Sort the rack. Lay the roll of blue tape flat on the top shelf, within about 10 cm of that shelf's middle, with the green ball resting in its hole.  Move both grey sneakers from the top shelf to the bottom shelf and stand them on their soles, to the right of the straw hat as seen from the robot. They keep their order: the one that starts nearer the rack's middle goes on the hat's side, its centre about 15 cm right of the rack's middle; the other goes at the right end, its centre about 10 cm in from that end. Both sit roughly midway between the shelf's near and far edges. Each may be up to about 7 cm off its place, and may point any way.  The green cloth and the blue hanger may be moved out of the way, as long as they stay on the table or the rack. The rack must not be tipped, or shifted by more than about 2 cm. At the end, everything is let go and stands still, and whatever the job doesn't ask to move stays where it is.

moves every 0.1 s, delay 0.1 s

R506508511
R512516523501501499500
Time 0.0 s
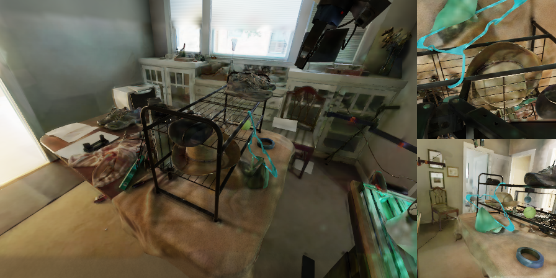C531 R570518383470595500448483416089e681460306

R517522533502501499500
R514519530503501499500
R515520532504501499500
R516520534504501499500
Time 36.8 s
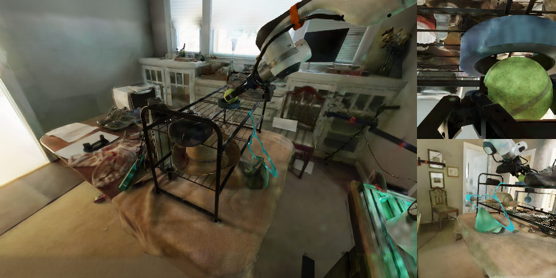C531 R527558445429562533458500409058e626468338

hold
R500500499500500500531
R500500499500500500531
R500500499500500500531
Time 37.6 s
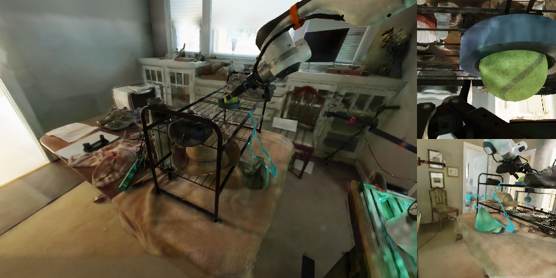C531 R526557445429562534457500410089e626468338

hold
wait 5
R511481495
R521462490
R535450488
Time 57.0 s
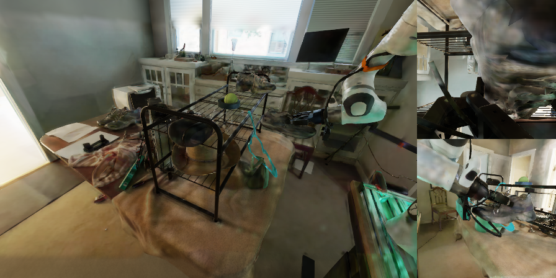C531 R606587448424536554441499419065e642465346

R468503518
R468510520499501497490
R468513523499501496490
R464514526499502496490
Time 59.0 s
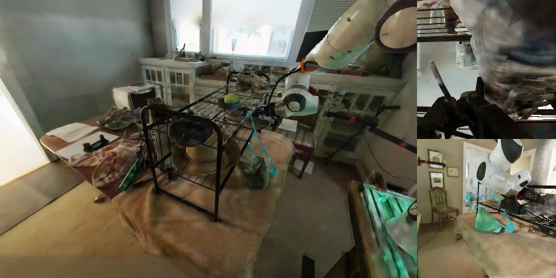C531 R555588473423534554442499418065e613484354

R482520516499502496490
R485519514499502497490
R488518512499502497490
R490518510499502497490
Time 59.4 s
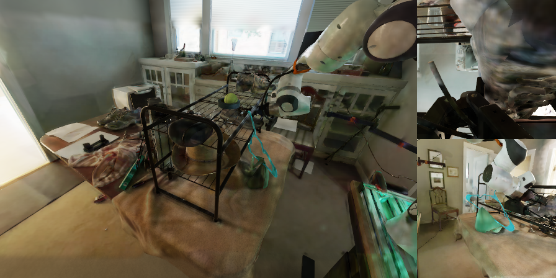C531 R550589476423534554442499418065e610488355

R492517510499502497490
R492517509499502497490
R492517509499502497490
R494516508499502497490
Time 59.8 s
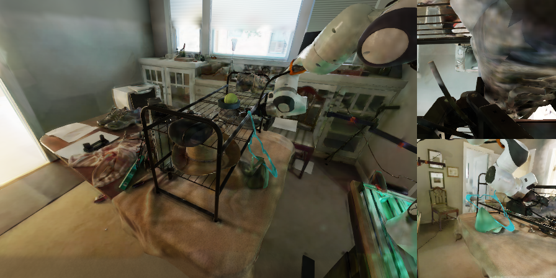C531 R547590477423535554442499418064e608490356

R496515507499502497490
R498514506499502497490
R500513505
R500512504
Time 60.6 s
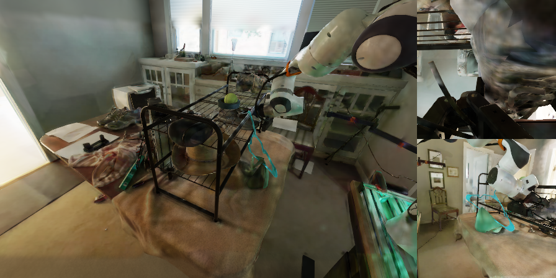C531 R546593479425537555441500419064e607492356

R501502502
hold
hold
hold
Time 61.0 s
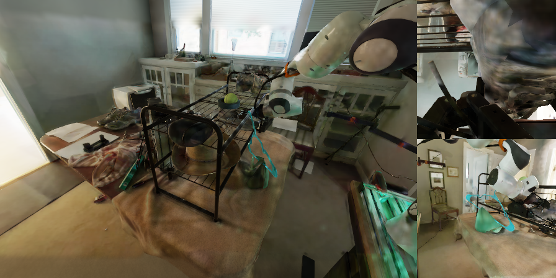C531 R546594479425537555441500419064e606494357

hold
hold
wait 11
R500500498500499500525
R500500498500499500525
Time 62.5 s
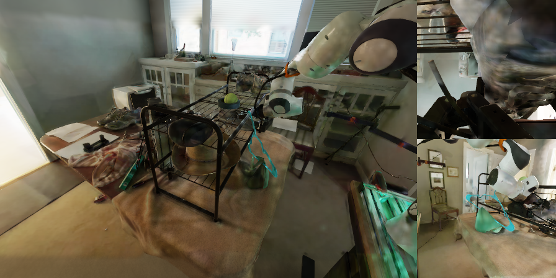C531 R546594479425537555441500420064e606494357

R500500498500499500525
R500500498500499500517
R500500498500499500508
hold
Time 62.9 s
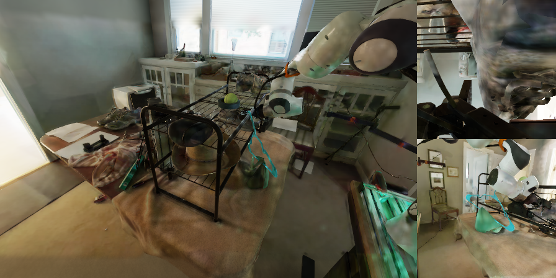C531 R546594479425537555441500420089e606494357

hold
hold
hold
hold
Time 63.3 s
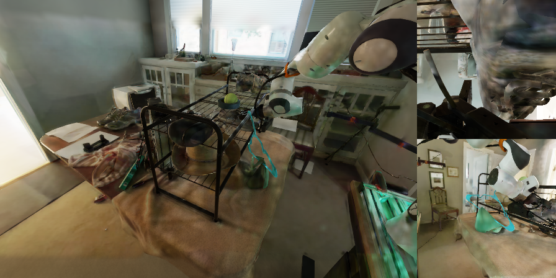C531 R546594479425538555441500419089e606493357

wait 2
R511494491
R523489483
R533483476
R529483479
R531481476
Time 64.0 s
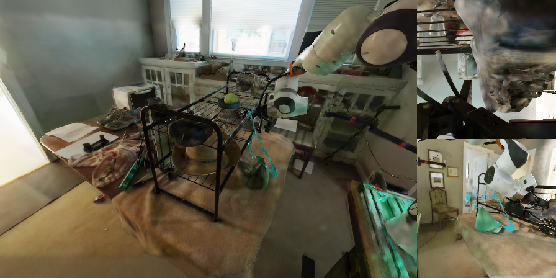C531 R553592475425538554441498419089e610488355

R532481473
R536481469
R528484475
R529483474
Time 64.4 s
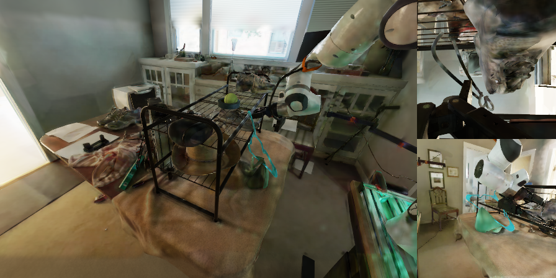C531 R561589470425538554441498419089e616481352

R531483473
R536482470
R529485477
R531484476
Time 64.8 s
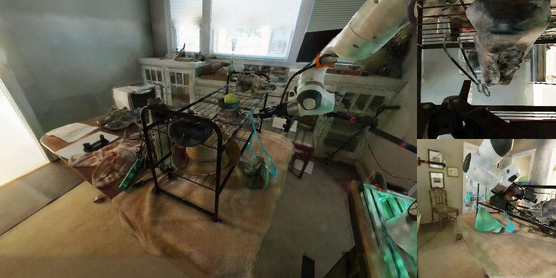C531 R569585463425538554441498419089e623474348

R532483475
R537483472
R530485479
R532483479
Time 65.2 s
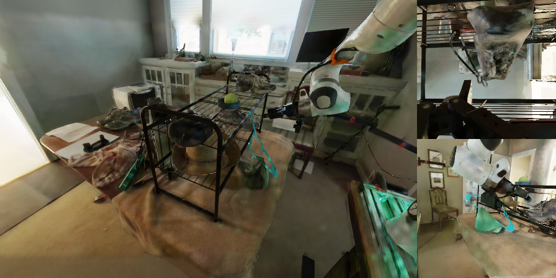C531 R578582455424538553442498419089e632468345

R534482479
R537482478
R543474486
R547468495502502499500
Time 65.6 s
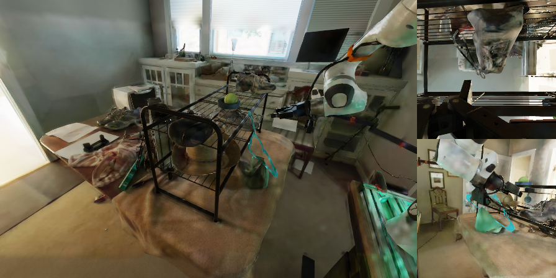C531 R587578449424537552443498418089e643463340

R545458515502503500500
R543452532502503500500
R539449545501503500500
R536449556500504499500
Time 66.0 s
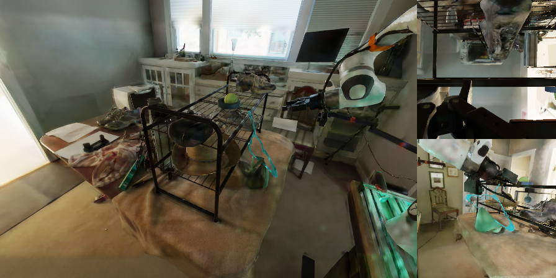C531 R598567450422535552444499417089e656460336

R533451562499504497500
R530453565498505496500
R521457563496506493500
R514460562493508490500
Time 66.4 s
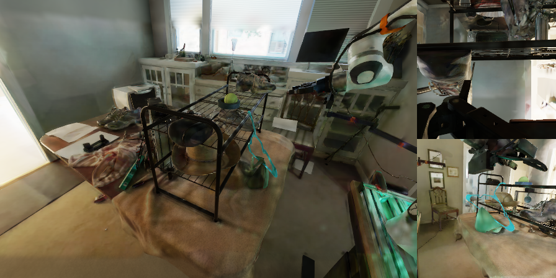C531 R608549466422535553443499418089e659460335

R501465558490510485500
R490467555487512482500
R479467552486514480500
R474466552486515479500
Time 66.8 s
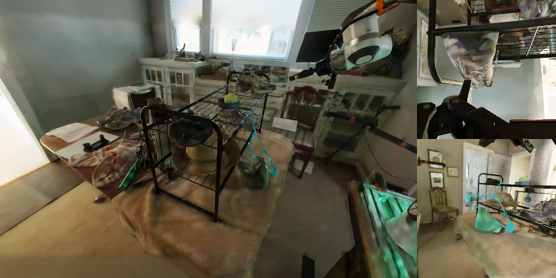C531 R607537477432552551438497421089e656460336

R481477543491513484500
R489488534496511490500
R498498525499508494500
R503501519500506496500
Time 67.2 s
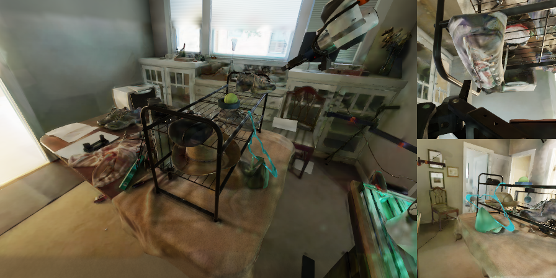C531 R602532483442563551433497426089e650461338

R504498517501505497500
R503496516502505498500
R501496514502504498500
R498498509501502498500
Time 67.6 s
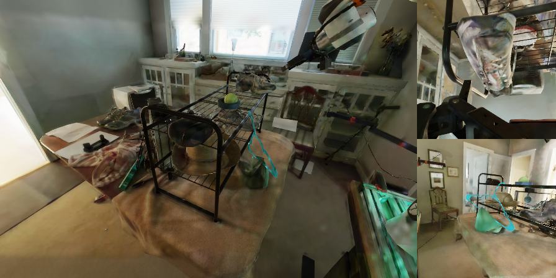C531 R603532486444564553431499428089e648462339

R497500505
R498501502
hold
hold
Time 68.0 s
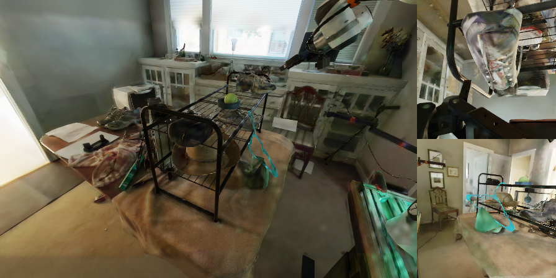C531 R602532488446565554430500429089e646462340

R501499498
R500498498
R499498498
R499499498
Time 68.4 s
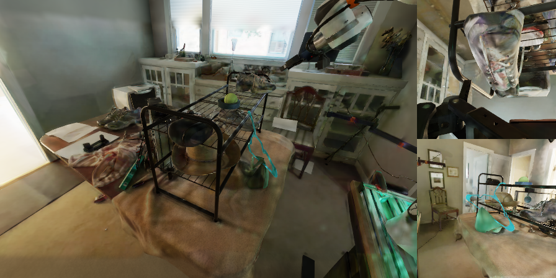C531 R603532488446565554429501429089e646462340

R499499498
R499499498
R499499498
R499499498
R499499498
R499499498
R499499498
R499500498
R499501498
R499501498
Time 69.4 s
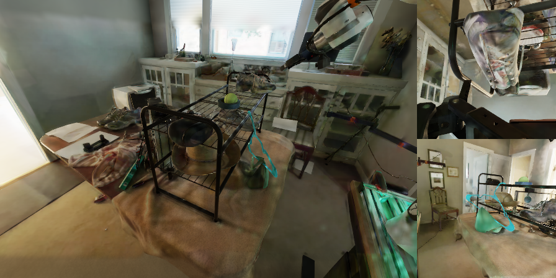C531 R603531488446565554429500429089e646462340

R499502498
R500502498
R500501498
hold
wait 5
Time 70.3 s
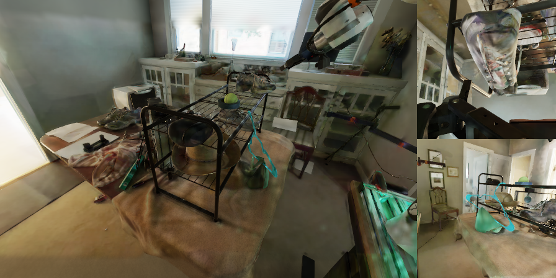C531 R602531487446564554430500429089e646462340

hold
R491506510505499501500
R481512520510498503500
R476517528513498503500
R475523538515499501500
R474525545516500499500
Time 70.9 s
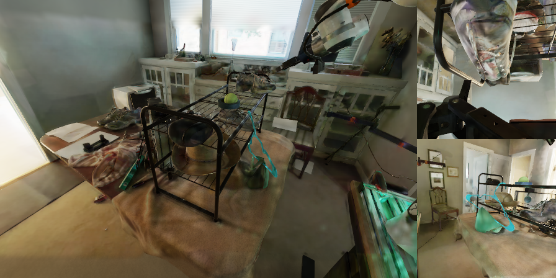C531 R596533489439555557433502426089e643464342

R474524547516500499500
R473525549515500499500
R472526549514499500500
R476522544512499500500
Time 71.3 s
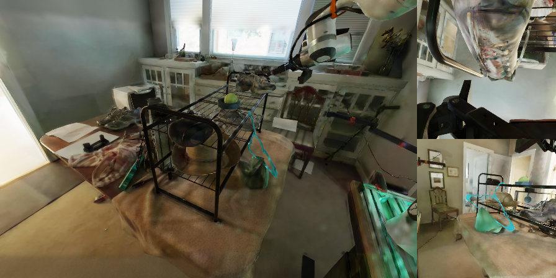C531 R587539499437543564434512426089e633470349

R479523541509499499500
R481522537506500498500
R483520534504500498500
R487517528503501499500
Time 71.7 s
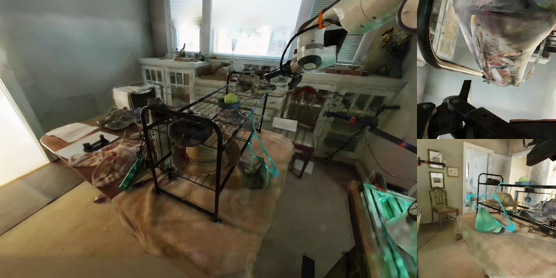C531 R581543505436538566434517426089e626476355

R489516525
R491515522
R492514521
R492514519
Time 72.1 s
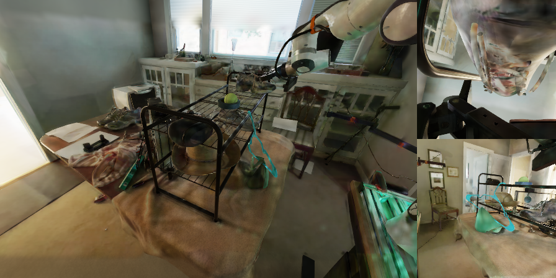C531 R578546509436537567434518427089e623480359

R493514518
R493514518
R493515518
R493514516
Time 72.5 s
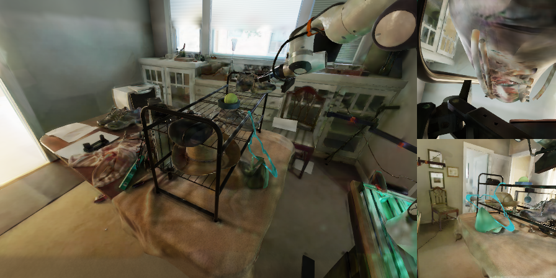C531 R577548511436537567434519427089e622483360

R495512514
R496511513
R498509512
R498508511
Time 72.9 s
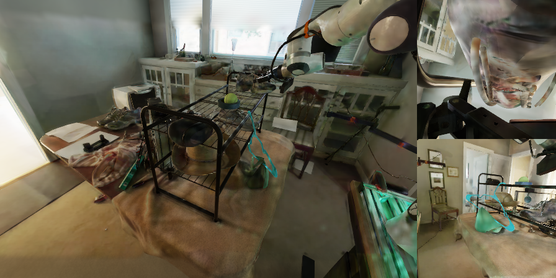C531 R576549513436537567435520427089e621484362

R498508510
R498509510
R498509508
R498507506
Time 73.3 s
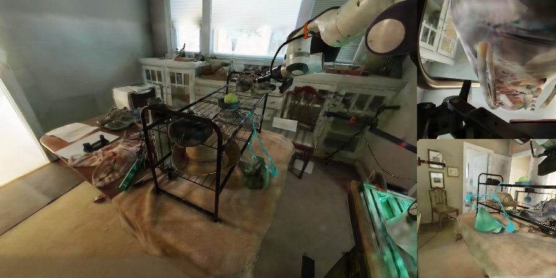C531 R576550514436537568434520427089e620486363

R499504504
hold
R500497500
R501497499
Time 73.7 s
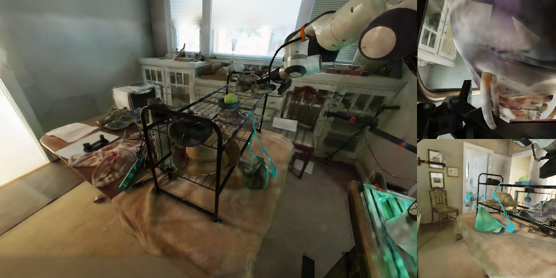C531 R575551516436537568434519427089e619488364

R501497498
R501498498
R501499498
R501499498
R501499498
R501499498
R501499498
R501499498
R501499498
R501499498
R501499498
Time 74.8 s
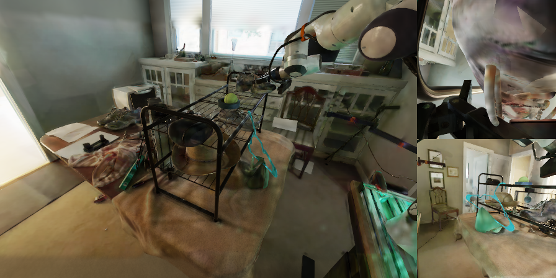C531 R575551516436537568434519427089e619488364

R501500498
R501501498
R501502497
R500501498
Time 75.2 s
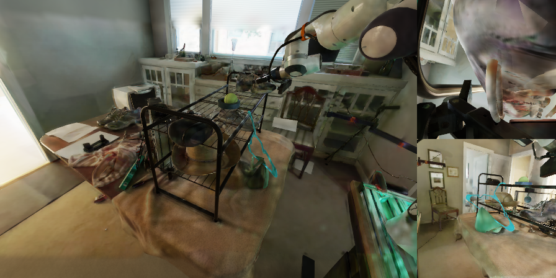C531 R575551516436537568434519428089e619487364

R500501498
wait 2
R498500499
R498500499
hold
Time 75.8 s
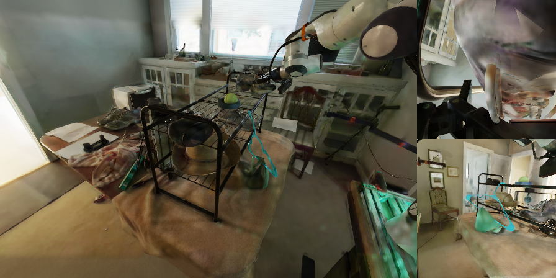C531 R575551515436537568434519428089e620487364

hold
hold
hold
hold
R501500500500500499460
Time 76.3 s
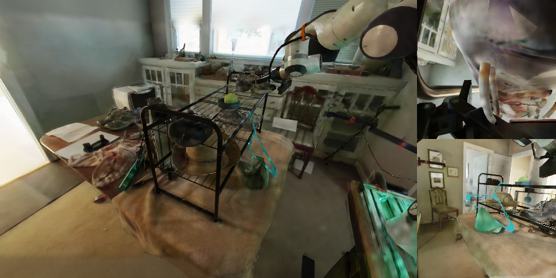C531 R575551515436537568434519427089e619487364

R501500500500500499460
R501500500500500499460
R500501500500499499460
R499501500500499499460
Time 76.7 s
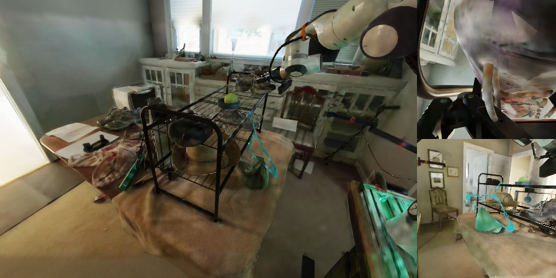C531 R575551515436537568434519427069e620487364

R500500500500500499460
R500500500500500500460
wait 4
R499489498
R497477496
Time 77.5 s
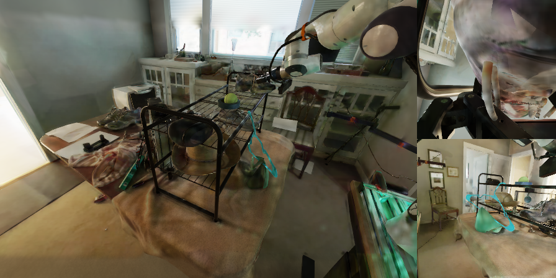C531 R575551515436538567434519427069e620487363

R496466494
R496456493
R511460486
R526469480
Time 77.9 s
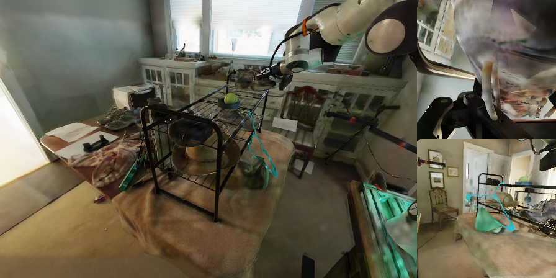C531 R574544514436538566436521426069e621484361

R526480483499502502490
R532489480
R534493478
R538495474
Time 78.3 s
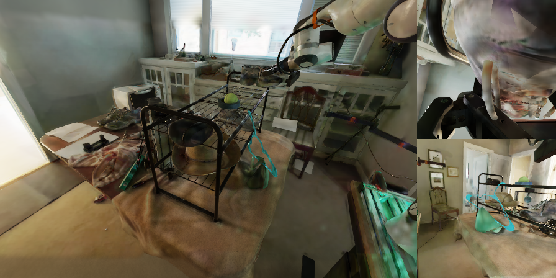C531 R582540509437539567434520427069e625478357

R529493478
R530491477
R531490476501499503490
R536490474502499502490
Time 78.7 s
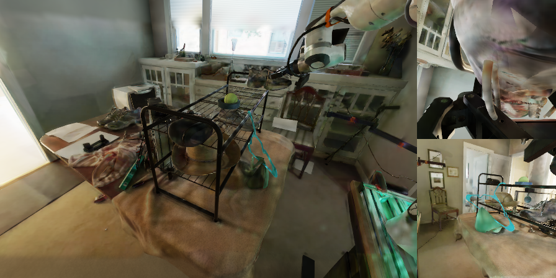C531 R593542504438540568434519428069e631473353

R528489479502499502490
R530488478502498503490
R531488477502498503490
R537488476502499503490
